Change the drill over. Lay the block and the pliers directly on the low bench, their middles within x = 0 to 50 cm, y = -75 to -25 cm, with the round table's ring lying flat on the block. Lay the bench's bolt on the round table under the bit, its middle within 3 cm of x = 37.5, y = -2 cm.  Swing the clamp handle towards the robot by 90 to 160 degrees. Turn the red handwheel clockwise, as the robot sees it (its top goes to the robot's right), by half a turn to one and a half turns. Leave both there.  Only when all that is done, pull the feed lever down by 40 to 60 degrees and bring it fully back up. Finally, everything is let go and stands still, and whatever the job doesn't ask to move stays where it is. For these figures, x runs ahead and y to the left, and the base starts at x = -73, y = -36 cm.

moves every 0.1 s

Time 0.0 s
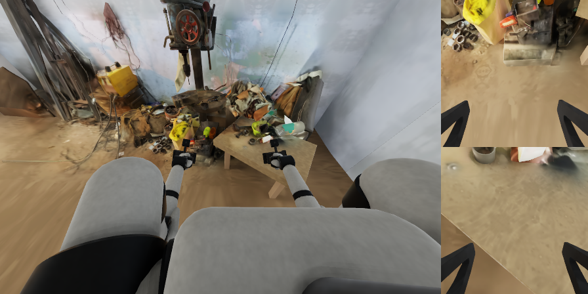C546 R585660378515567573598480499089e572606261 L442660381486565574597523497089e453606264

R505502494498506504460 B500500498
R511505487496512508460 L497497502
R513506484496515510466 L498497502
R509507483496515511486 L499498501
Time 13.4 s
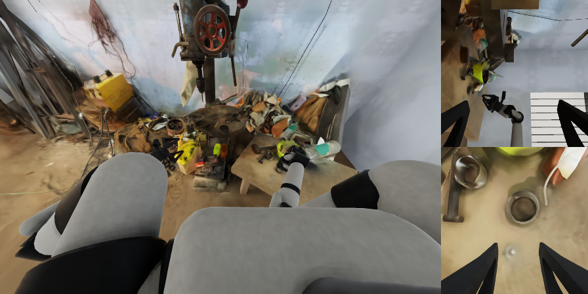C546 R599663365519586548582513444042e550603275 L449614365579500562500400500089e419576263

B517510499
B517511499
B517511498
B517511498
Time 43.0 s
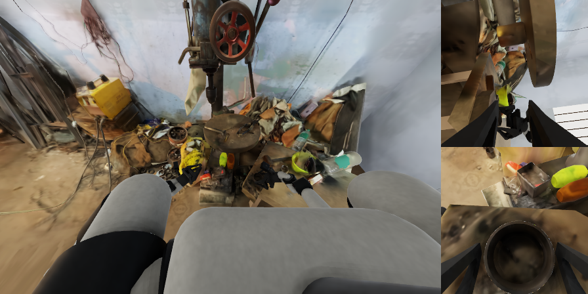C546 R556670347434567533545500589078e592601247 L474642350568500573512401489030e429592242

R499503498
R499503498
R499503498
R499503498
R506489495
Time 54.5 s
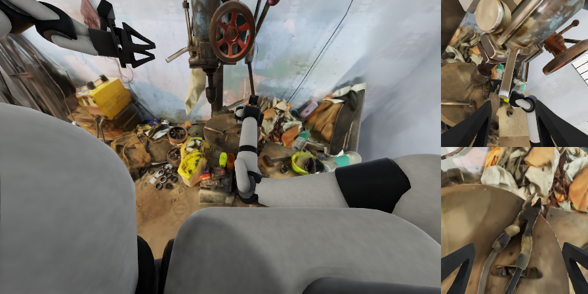C546 R544602404527560575594499467089e525583289 L448518373583521551550432447044e418511266

hold
R500512508
R501525515500498500500
R500523514
R503517516
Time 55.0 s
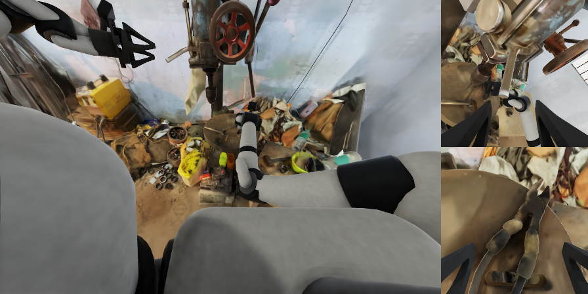C546 R545613408526561574595499468089e526582291 L448518373583521551550432447044e418511266

R503516520
R501509514
R502504510
R502503511
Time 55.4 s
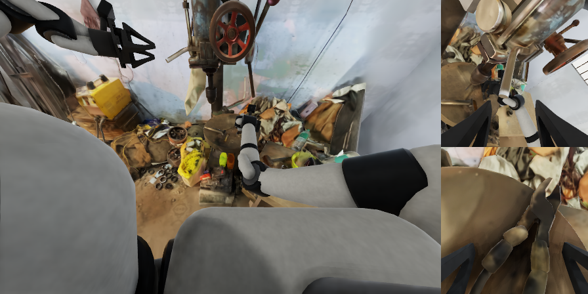C546 R545619413526561575595499468089e529579295 L448518373583521551550432447044e418511266

R501500508502500500460
R502498503501500500460
R502497501501500500460
R503496501500500499460
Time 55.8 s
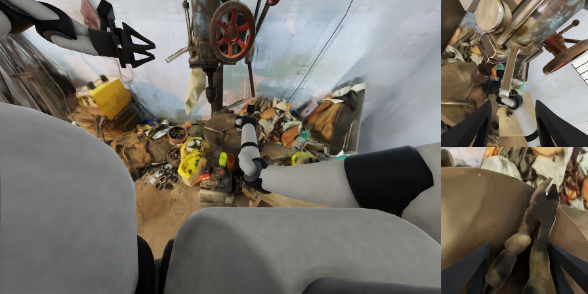C546 R545620414525561576595500469059e529578296 L448518373583521551550432447044e418511266

R504495501500501499460
R504495502501501499460
R502490501
R501483501
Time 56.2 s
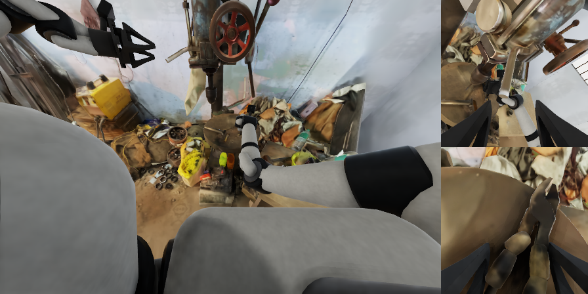C546 R546619413525561575595500469058e529578296 L448518373583521551550432447044e418511266

R500469502
R499458503
R497466504
R496481504
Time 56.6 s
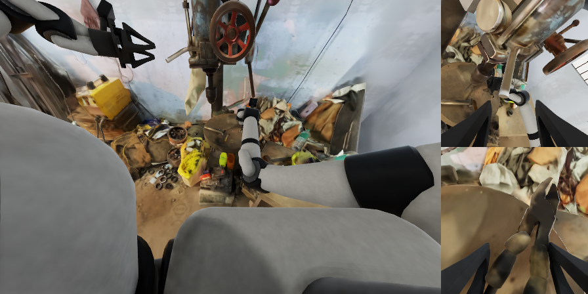C546 R546610414526561575595499468058e528577296 L448518373583521551550432447044e418511266

R498493502
R499495501
R499495501
R499495502
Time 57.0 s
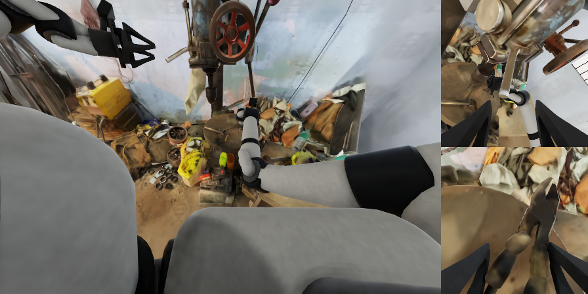C546 R546610414526561575595499468058e528577296 L448518373583521551550432447044e418511266

R499495502
R499496501
R499496501
R500497501
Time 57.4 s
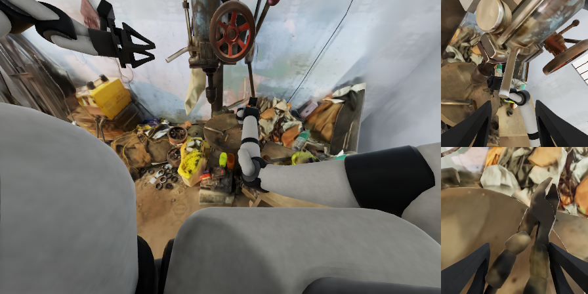C546 R546609414526560575595499468058e528577296 L448518373583521551550432447044e418511266

hold
hold
hold
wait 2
R511497491501494501490 L502497499503501504500
